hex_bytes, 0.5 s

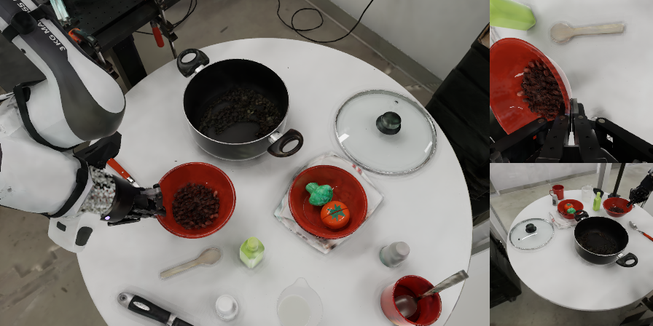R -172 679 242, 41 90 15, -85 43 -31, 3. Camera 774, -1 89 46, 100 1 0

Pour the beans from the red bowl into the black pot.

4035B853159A8077FAFF9
